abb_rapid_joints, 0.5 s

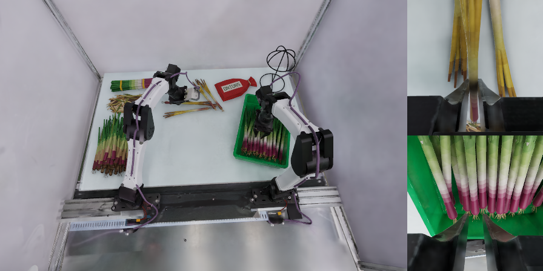R joints 9 91 69 -63 4 27, 262 -255 104, 11 -4 -99, -29 -96 1, 19. L joints -19 140 125 -59 17 77, 502 119 50, 16 -36 -92, -97 9 -21, 12. Camera -169 13 963, 45 -1 -89, -5 -100 -1
T_ROB_R: MoveAbsJ [9.4,90.7,69.1,-62.7,3.5,26.7], vmax, fine, tool0;
T_ROB_R: g_MoveTo 19.5;
T_ROB_L: MoveAbsJ [-19.0,139.9,124.5,-58.7,16.7,76.6], vmax, fine, tool0;
T_ROB_L: g_MoveTo 11.7;

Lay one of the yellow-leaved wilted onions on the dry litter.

T_ROB_R: MoveAbsJ [9.4,90.7,69.1,-62.6,3.5,26.7], vmax, fine, tool0;
T_ROB_R: g_MoveTo 19.4;
T_ROB_L: MoveAbsJ [-17.8,143.6,141.7,-73.7,12.3,55.5], vmax, fine, tool0;
T_ROB_L: g_MoveTo 9.6;
